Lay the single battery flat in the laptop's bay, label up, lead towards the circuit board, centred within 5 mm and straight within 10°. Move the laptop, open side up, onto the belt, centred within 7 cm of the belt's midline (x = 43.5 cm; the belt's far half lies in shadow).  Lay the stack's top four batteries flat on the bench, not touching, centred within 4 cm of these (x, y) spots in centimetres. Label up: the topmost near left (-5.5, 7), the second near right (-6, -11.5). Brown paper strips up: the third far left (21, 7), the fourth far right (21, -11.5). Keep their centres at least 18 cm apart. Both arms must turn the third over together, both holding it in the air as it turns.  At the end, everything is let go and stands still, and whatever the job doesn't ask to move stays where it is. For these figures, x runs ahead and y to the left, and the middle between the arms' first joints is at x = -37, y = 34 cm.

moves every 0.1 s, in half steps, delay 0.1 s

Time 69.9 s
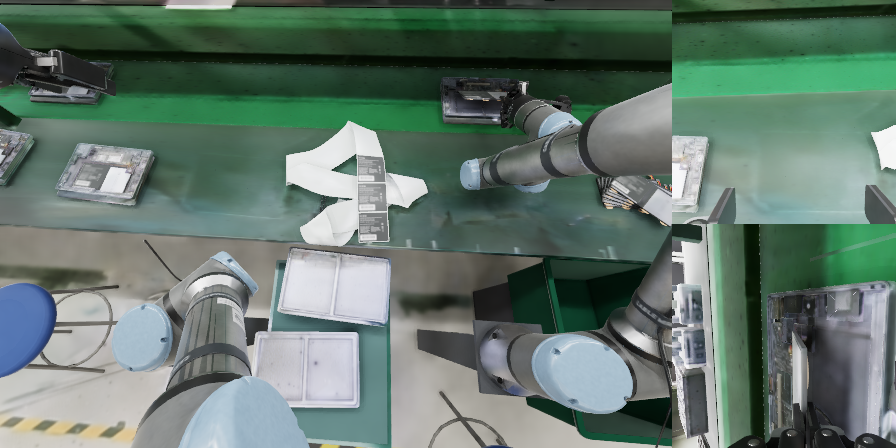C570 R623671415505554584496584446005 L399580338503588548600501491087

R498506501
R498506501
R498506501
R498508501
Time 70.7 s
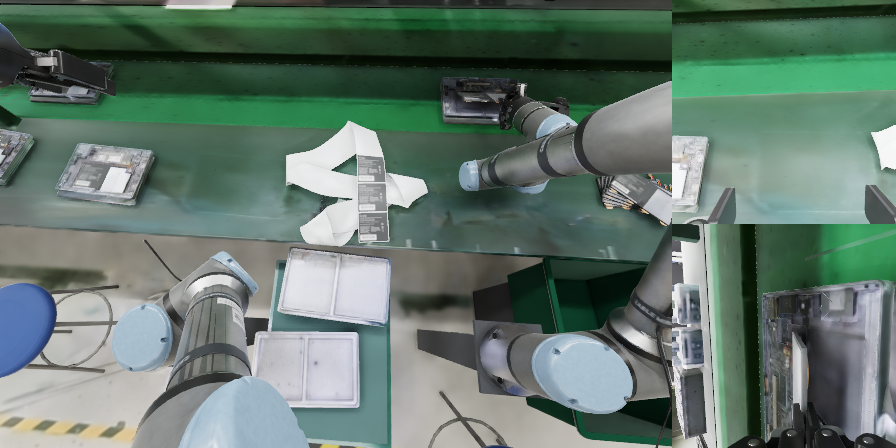C570 R623672415505554584496584446005 L399580338503588548600501491087

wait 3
R499500502
R499500504
R498500507
R499500509
R499502509
R499502509
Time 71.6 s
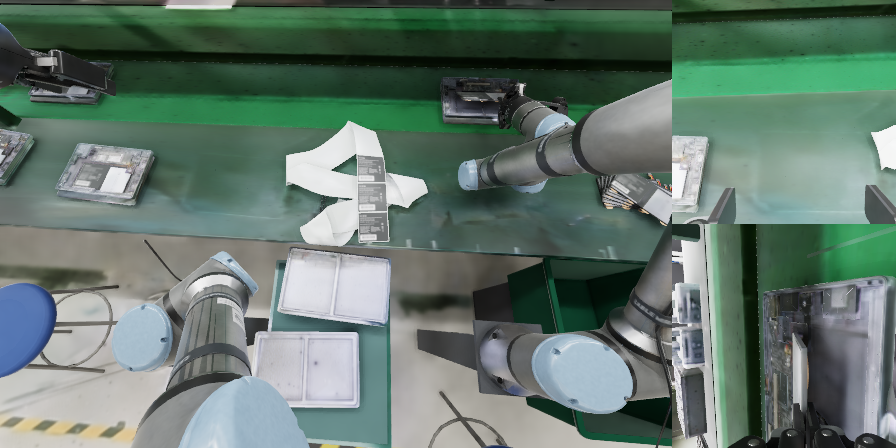C570 R623672416505554584496584446005 L399580338503588548600501491087

R498502507
R499502504
hold
R499502498
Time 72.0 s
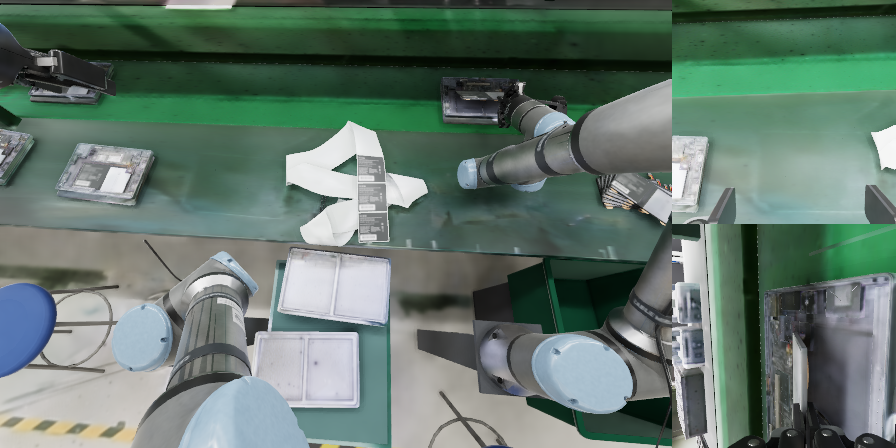C570 R623672417505554584496584446005 L399580338503588548600501491087

R499502498499502498516
R499502498499502498516
R499502498500502500516
R501502498500500500516
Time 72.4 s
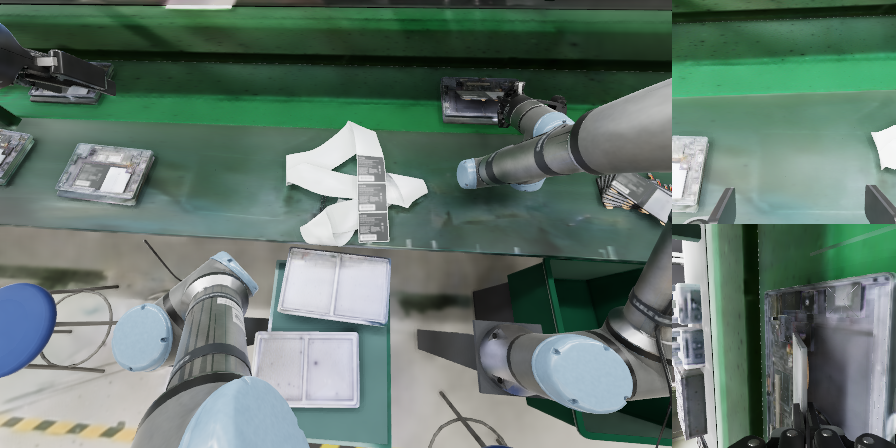C570 R623672417506554584496584446016 L399580338503588548600501491087

R501502496498500501505
hold
hold
hold
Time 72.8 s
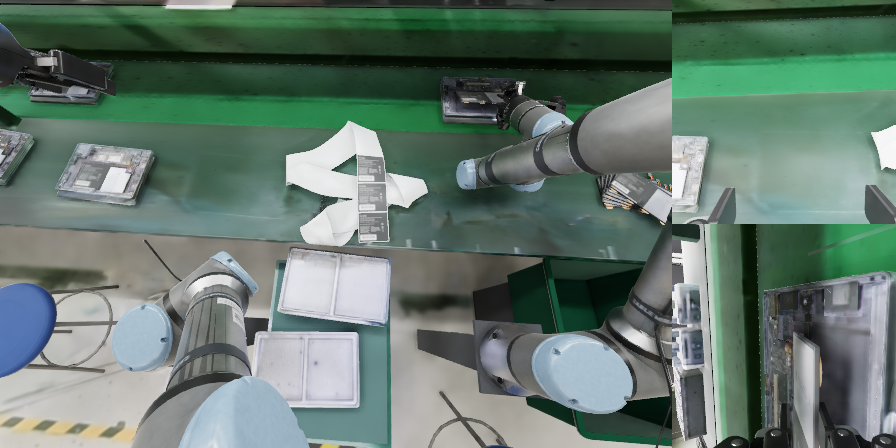C570 R622673417506555584496584446021 L399580338503588548600501491087

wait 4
R499506498
R500512494
R499518490
R498524486
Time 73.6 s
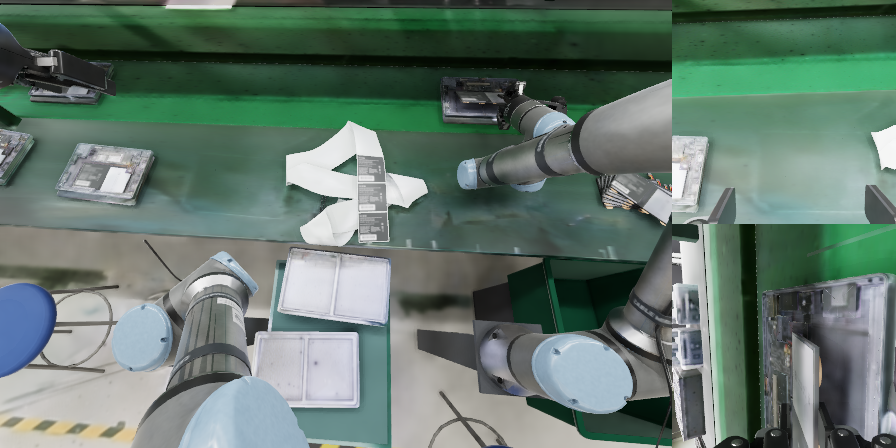C570 R623673416506555584496584446021 L399580338503588548600501491087

R499522482
R498518480
R495508478
R495502476
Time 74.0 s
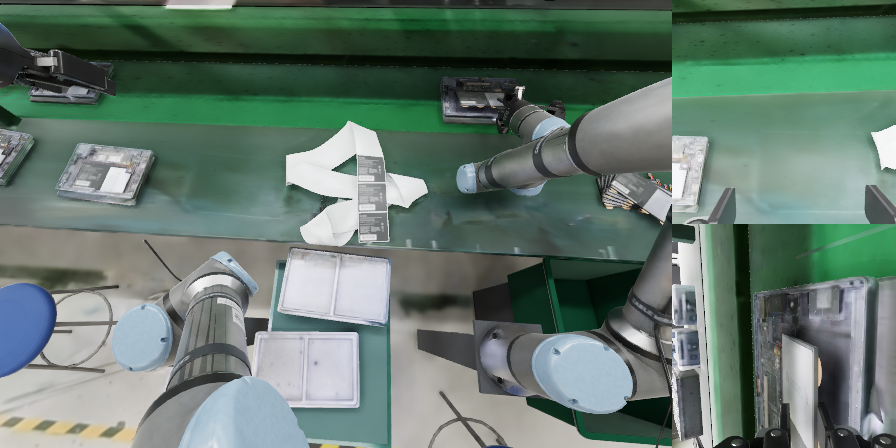C570 R623675414506555584496584446021 L399580338503588548600501491087

R495494476
R495486476
R495478476
R495472476
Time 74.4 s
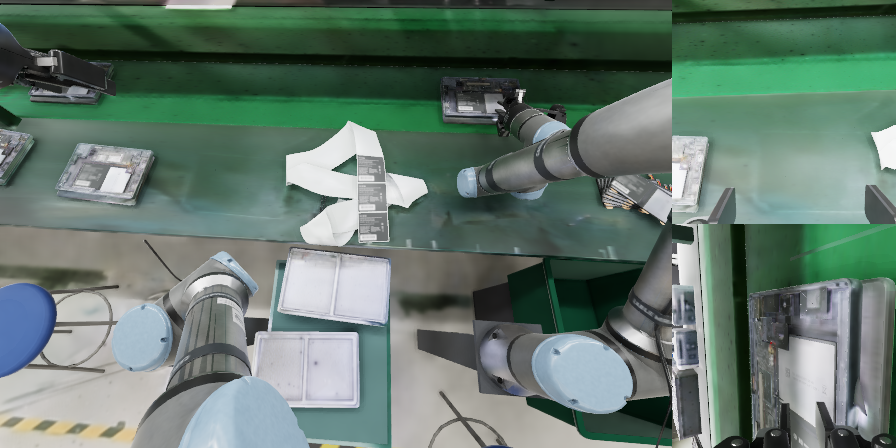C570 R623674411506555583496584445021 L399580338503588548600501491087

R497456482502500499508
R496442489502500499508
R498452494500500500508
R497464497500500500508
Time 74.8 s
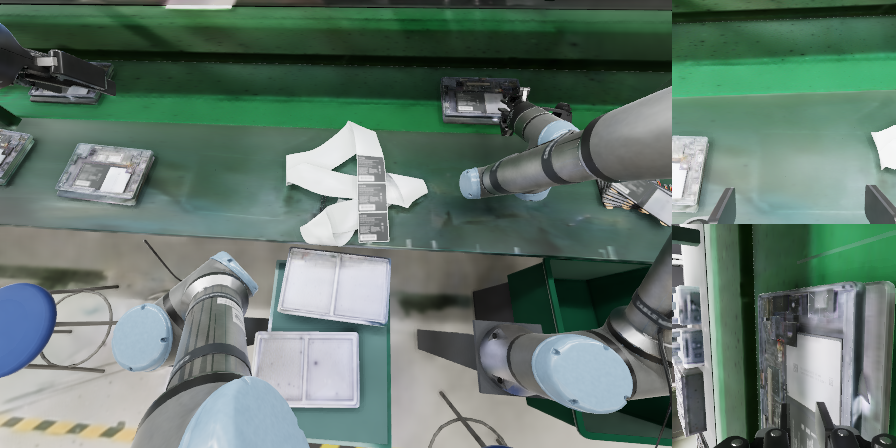C570 R622669409506554584496584446028 L399580338503588548600501491087

R498480499
R498492499
R498496501
R498500501
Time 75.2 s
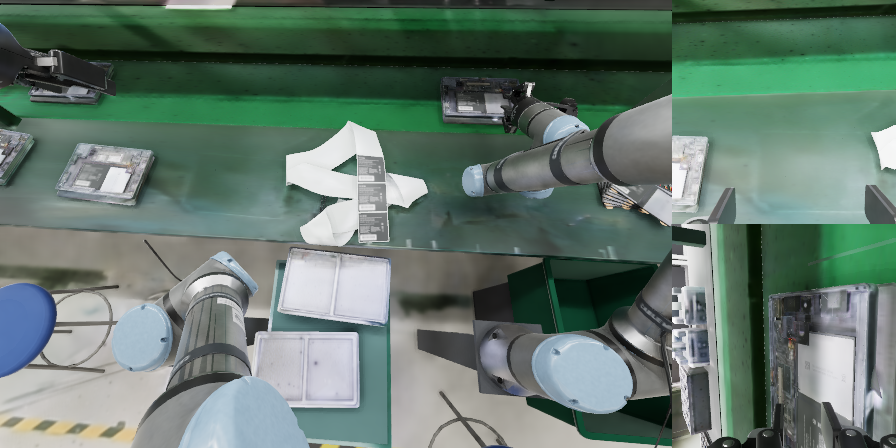C570 R622666409506554584496584446029 L399580338503588548600501491087

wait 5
R527504487500504500500
R605510447500518500500
R710518381500536500500
R698518387500534500500
R774518315500552500500
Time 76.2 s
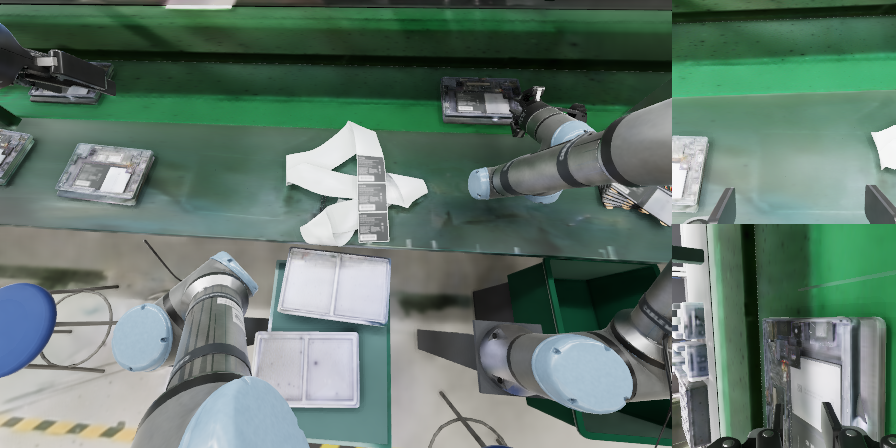C570 R637668402513555583492584446029 L399580338503588548600501491087

R711512349500540500500
R770514270500556500500
R707510315500544500500
R653506357500534500500
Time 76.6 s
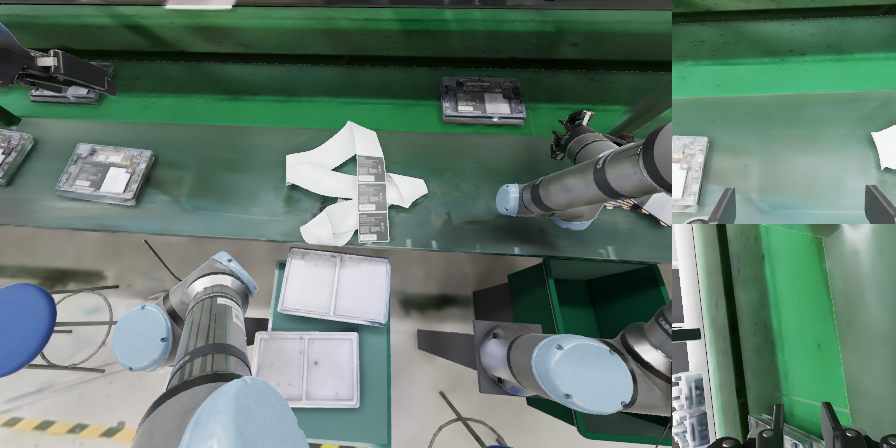C570 R666670380529555579481584449029 L399580338503588548600501491087

R684506289500546500500
R639504332500536500500
R681502244500554500500
R638500294502542499500
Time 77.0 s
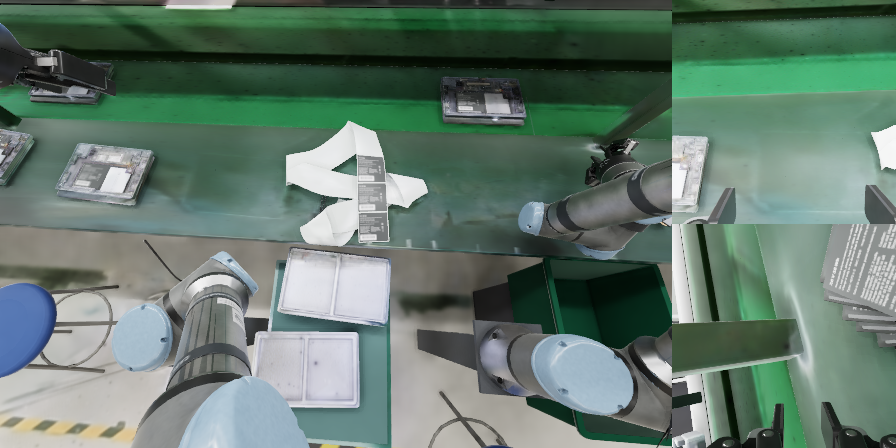C570 R686671359541555573473584452029 L399580338503588548600501491087

R647496242502552499500
R604496301502538499500
R597494284500542500500
R573494316500534500500
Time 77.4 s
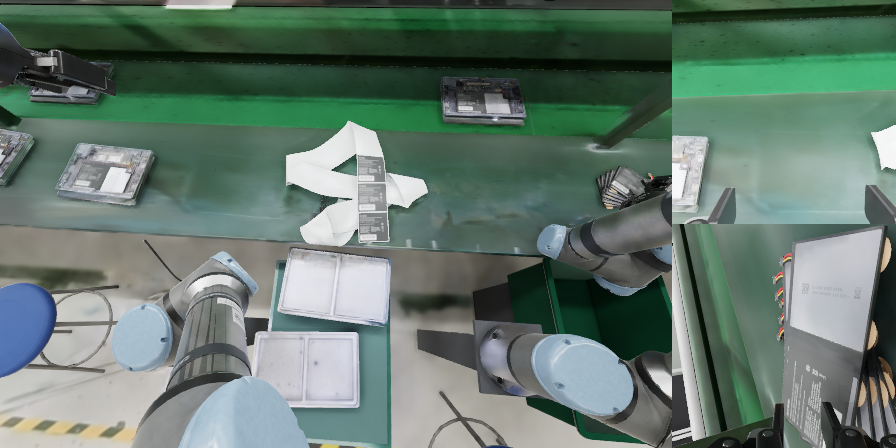C570 R702671332555554564465584459029 L399580338503588548600501491087

R552494363500526500500
R533496410500516500500
R518496450500510500500
R509498474
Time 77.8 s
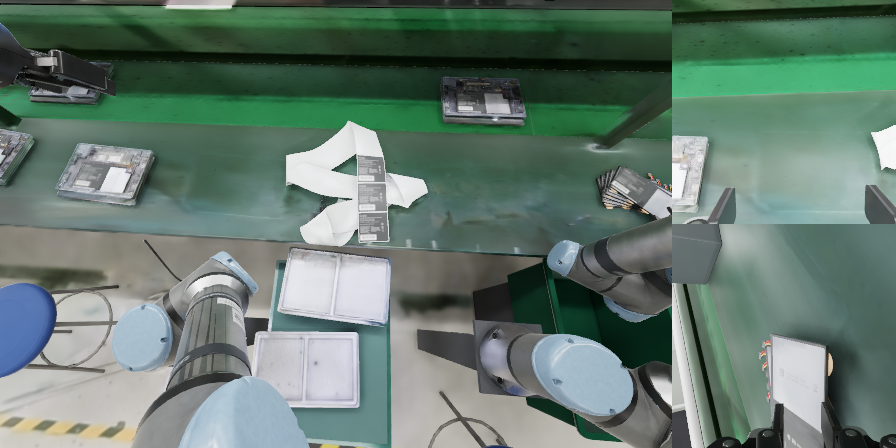C570 R708670316561554558461584462029 L399580338503588548600501491087

R505498488
R502498493
R501498496
hold
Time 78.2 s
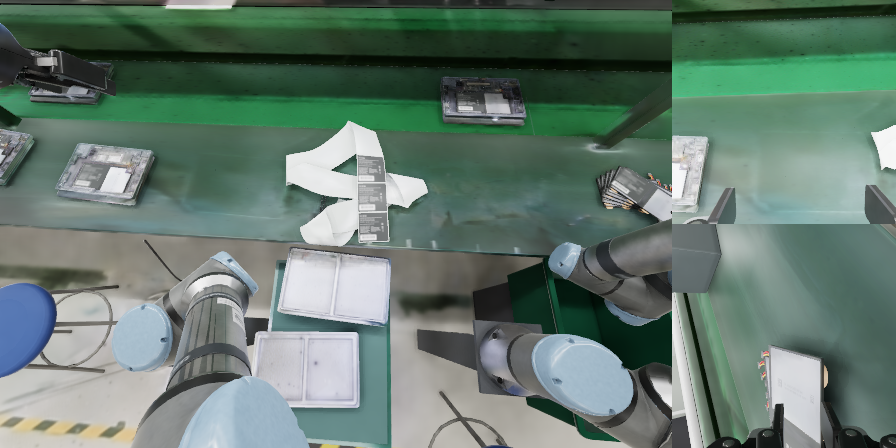C570 R708670314562554557460584463029 L399580338503588548600501491087

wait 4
R506508505
R511516507
R514524512
R519530513
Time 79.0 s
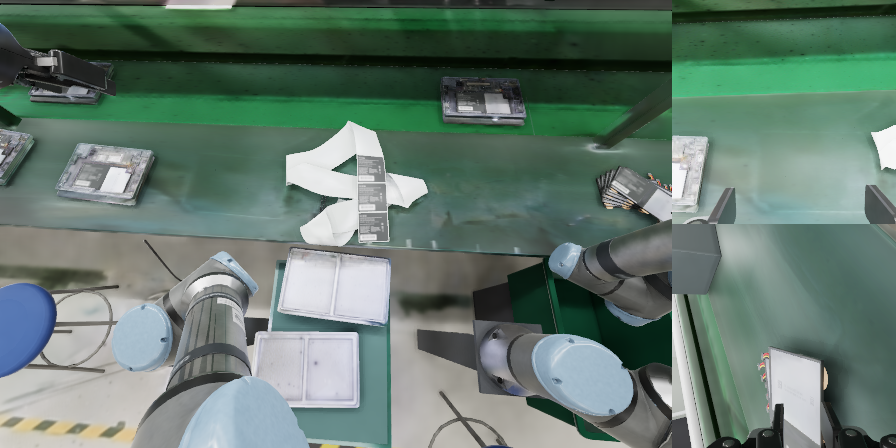C570 R709671315562554557460584463029 L399580338503588548600501491087

R521534514
R521534514500498500500
R521534514
R519532515
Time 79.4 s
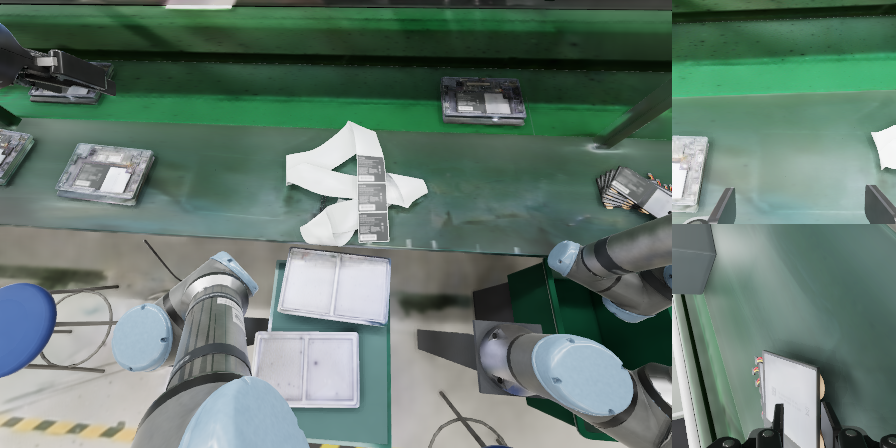C570 R711675316561554557460584463029 L399580338503588548600501491087

R519530515
R519528515
R520520517
R520514519
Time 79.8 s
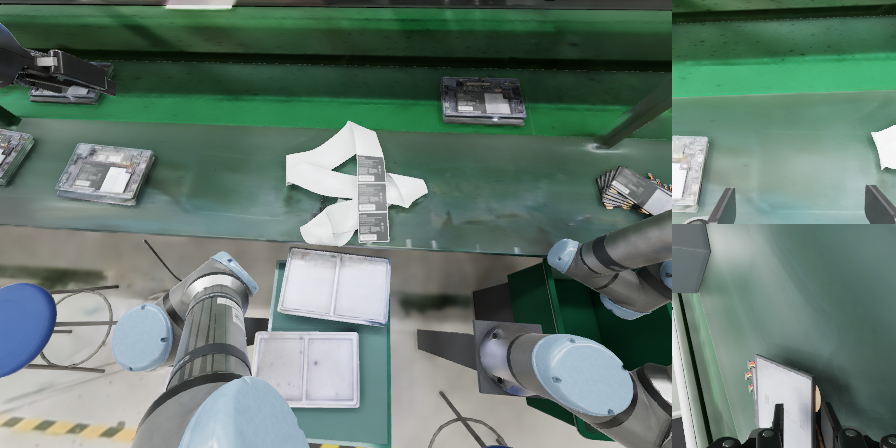C570 R714678318561554558460584463029 L399580338503588548600501491087

R515508516
R512506511
R506494505505500494472
R502482501511500488472
